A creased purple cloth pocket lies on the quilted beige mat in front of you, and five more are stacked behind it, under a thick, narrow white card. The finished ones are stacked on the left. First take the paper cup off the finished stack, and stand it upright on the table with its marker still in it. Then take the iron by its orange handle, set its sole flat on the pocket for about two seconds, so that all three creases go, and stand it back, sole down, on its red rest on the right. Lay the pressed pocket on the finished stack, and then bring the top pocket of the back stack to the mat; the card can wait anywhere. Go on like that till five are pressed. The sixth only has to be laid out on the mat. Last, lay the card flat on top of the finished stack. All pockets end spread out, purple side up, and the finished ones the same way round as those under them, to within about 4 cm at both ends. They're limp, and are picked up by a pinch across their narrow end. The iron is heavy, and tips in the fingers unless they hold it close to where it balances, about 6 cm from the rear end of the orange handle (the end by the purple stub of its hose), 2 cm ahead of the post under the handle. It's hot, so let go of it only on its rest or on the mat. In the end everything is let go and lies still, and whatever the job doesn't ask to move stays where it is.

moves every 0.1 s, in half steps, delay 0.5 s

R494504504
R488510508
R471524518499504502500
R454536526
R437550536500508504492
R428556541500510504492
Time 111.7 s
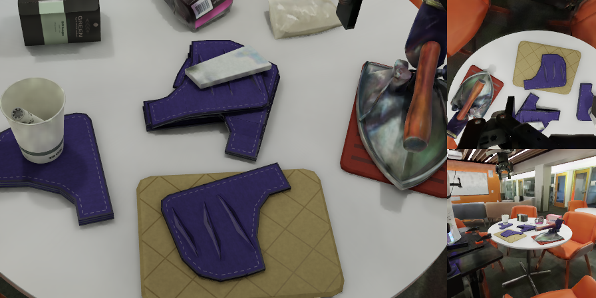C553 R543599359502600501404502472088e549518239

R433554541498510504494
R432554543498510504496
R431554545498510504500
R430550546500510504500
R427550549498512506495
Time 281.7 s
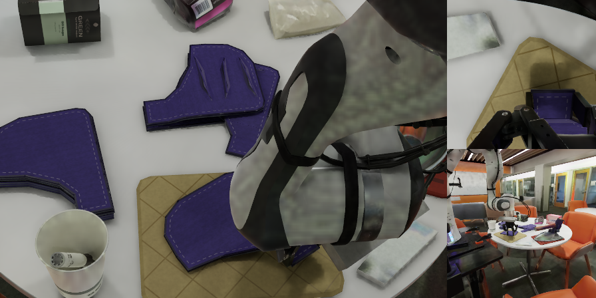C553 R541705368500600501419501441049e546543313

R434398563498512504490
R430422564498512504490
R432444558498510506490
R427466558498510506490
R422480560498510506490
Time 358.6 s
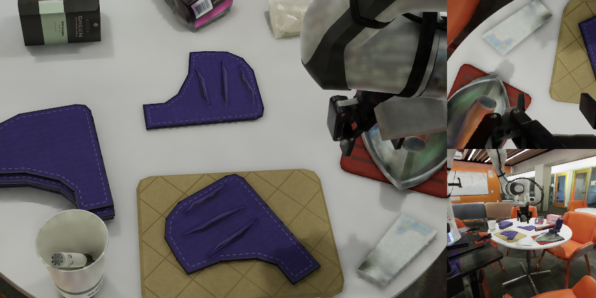C553 R565679392502600501402503482066e552536306

R550524586495524507500
R551532589497526507500
R552538592498526506500
R548540588498526506500
R548544588498524506500
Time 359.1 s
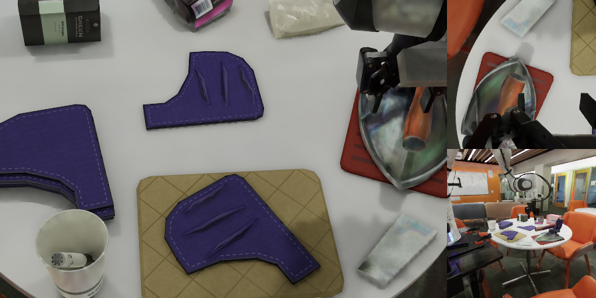C553 R573675403503600502400503496066e554539309

R543546583497524507500
R540544575497522507500
R532542563497518507500
R525538554497514507500
R519536547499512508500
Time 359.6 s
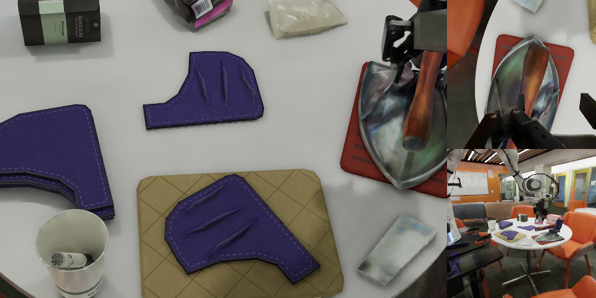C553 R585676417503600501401503512066e557549318

R515532541499510508500
R513530536499510506500
R513528531498510506500
R508528527497508507500
R509528525499508508500
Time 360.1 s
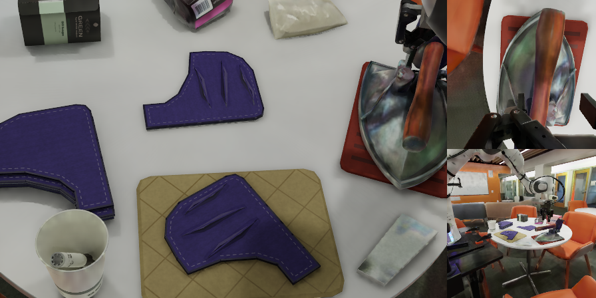C553 R591679427503600500402503522066e559558324

R509528525499506508500
R508528521499506508500
R506526518499506508500
R501526513499504508500
R498524510497504507500
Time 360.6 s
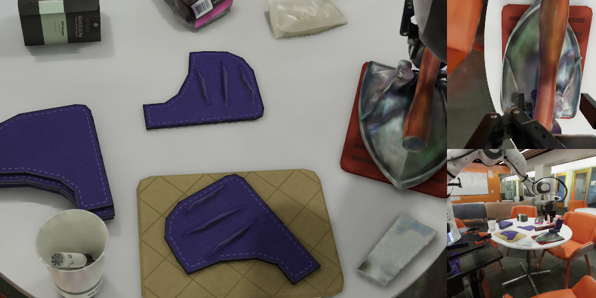C553 R593680431503600500403503526066e561563327

R497522507497504507500
R498522506499502508500
R498522506499502506500
R500520504
R498514504
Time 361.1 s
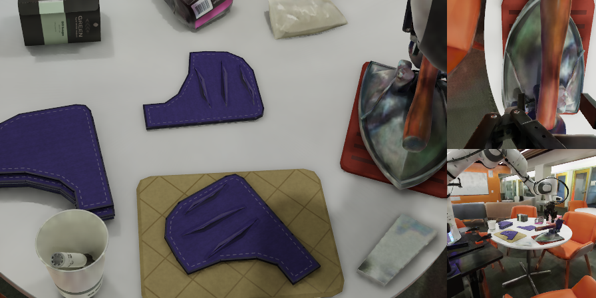C553 R595681433503600501404503527066e561566328

R498508504
R497500503
R497496501
R496496500
R496496498
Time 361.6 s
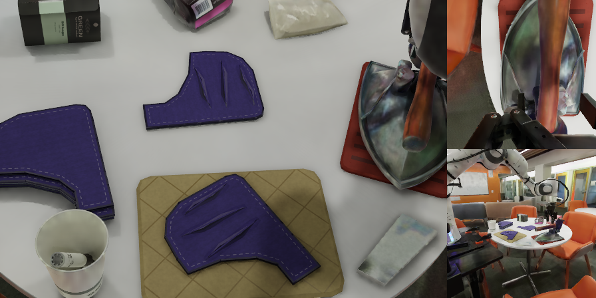C553 R595684433501600500404501530066e562568329

R497498497
R499498497
R500498496
R500498496
R500498496
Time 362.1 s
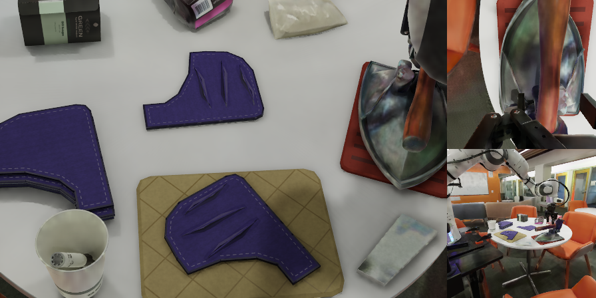C553 R595684434500600500404500529066e562570329

R499498497
R499504497
R499508497500502500500
R501524498500504500500
R500540500500506500500
R502554501500506500500
R502562505
R504554510503506499500
R506542518503506497500
R507528520505504498500
R506516522505504498500
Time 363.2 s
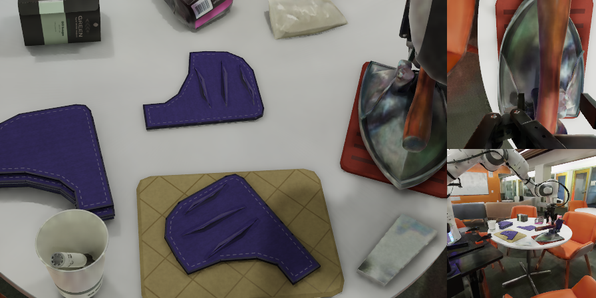C553 R594686433499600499404500529066e563571329

R506510522505504498500
R505508519505504498500
R506510518505504498460
R504512517505504498460
R505512515503504497460
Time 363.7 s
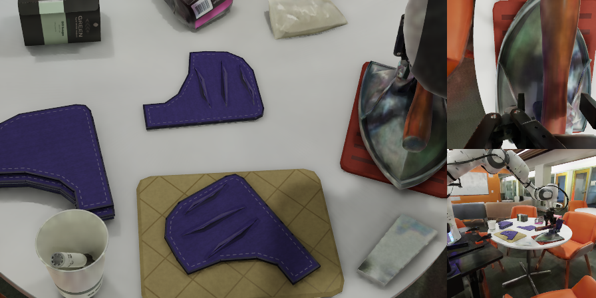C553 R594693432499600497404500529066e563574331

R502508510503504497460
R501504507501504498460
R501500503501502498467
R501500503501502498469
R501500503501502498469
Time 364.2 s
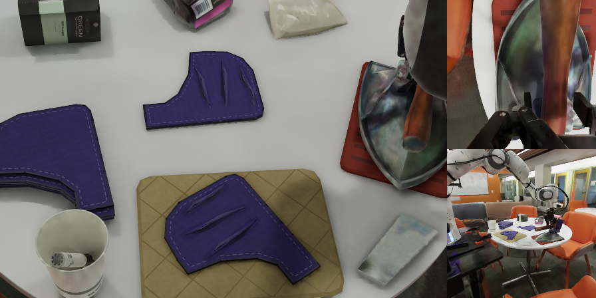C553 R594694433499600499405499530043e563575331

R501500503501502498469
hold
hold
hold
hold
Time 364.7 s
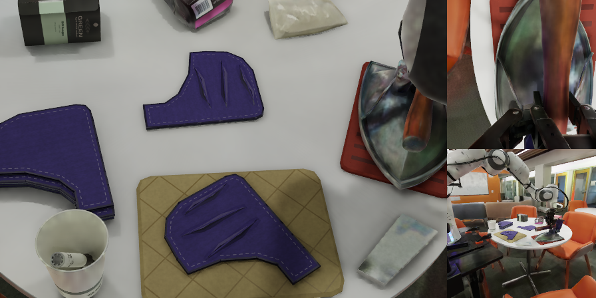C553 R595695434499600500405499531031e563576331

R501494507
R503486512503498497490
R507466525506498496490
R510448537510498496490
R508422538510498496490
R509398536510498496490
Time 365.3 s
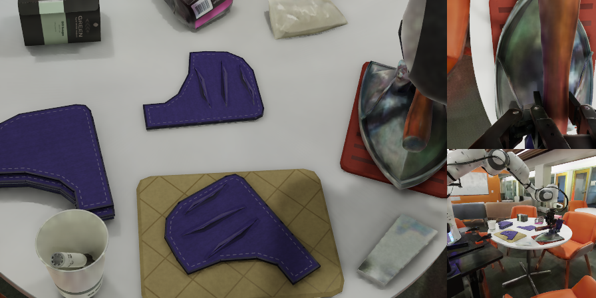C553 R595695434499600500405499532031e563576331

R494386519508496497490
R483376499505496498490
R460384472503494499490
R440394446501494498490
R444404437
R437412423498494499490
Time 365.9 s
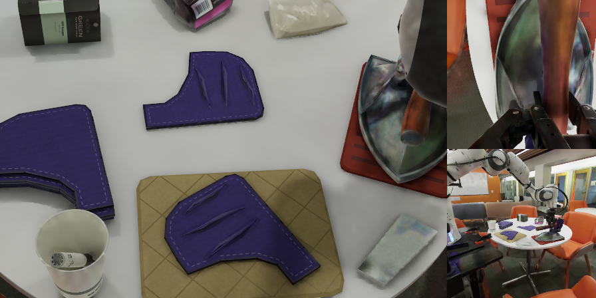C553 R594693438500600503406499533031e562575331

R436416416
R438416415
R433416411
R431414408
R432414410500494500490
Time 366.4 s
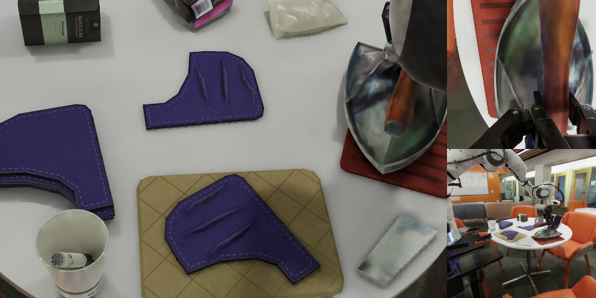C553 R585689436501600505406499533031e558569329

R431414408500494500490
R429416407500494500490
R432416410500494500490
R429416411500494500490
R427416410502494501490
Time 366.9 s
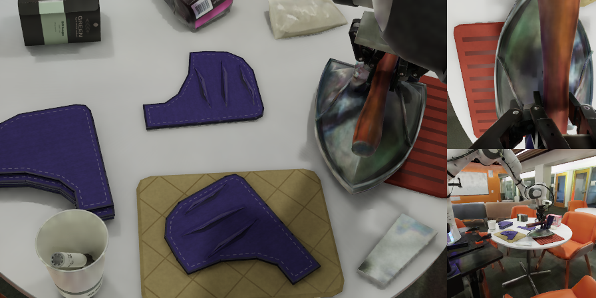C553 R572689426501600504406499533031e552559326

R430418414502492501490
R428418413502492501490
R426420412502492501490
R429420416502494501490
R427420415502494501490
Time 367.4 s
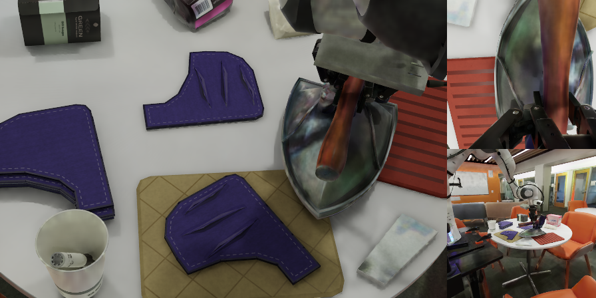C553 R558690415500600503406499533031e546552321

R427420415504494502490
R431420416504494502490
R429422416504492502490
R428422413504492502490
R431424416504492502490
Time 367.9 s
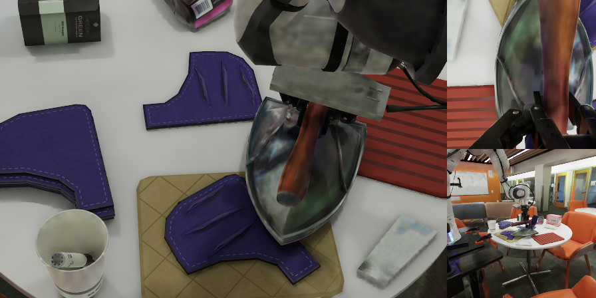C553 R544690404501600502405500532031e541546316

R431424416504494502490
R429424416503494503490
R442424426503494503490
R450434433503492503490
R459446439504492502490
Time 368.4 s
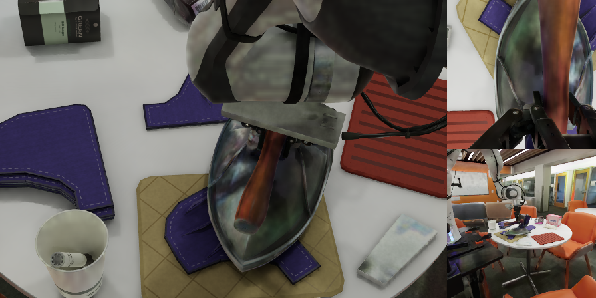C553 R530690393500600502405500532031e535541311

R473464452504494502490
R484476461504494502490
R494476473502494501490
R501478483502494501490
R502478490500494500490
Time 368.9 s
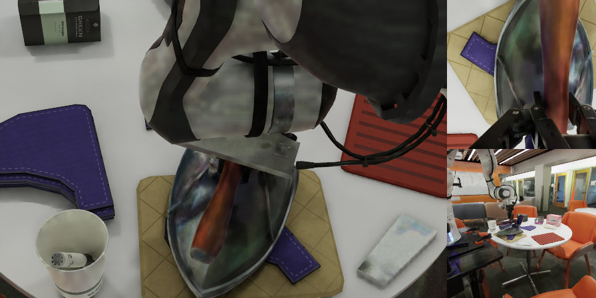C553 R517690383500600502405499531031e531539308

R503482488498494499490
R503488488498494499490
R503494488497494501490
R503494488497494501490
R501500487496494500490
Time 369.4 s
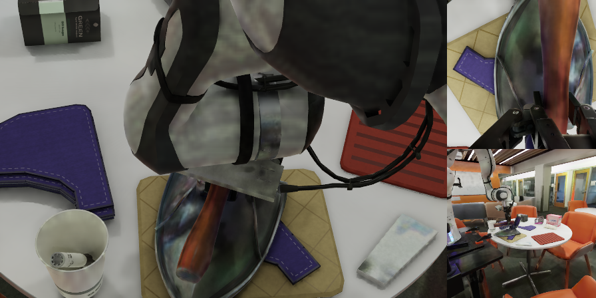C553 R515694380500600502405499531031e529540308

R501506487496494500490
R501510487494494499490
R501510487494494499490
R501510487494494499490
R501510487494494499490
R501510487494494499490
R501510487494494499490
R501510487494494499490
R501510487494494499490
R501510487494494499490
R501510487494494499490
R501510487494494499490
R501510487494494499490
R501510487494494499490
R501510487494494499490
R501504494496494500490
R498500499497494501490
R496482514500494500490
R493466527504494502490
R494444530504494502490
R498420525502494501490
R517408527500494500490
R536396524500494500490
R563402531500494500490
R581406534500492500490
R581414530498490499490
R584422531497488501490
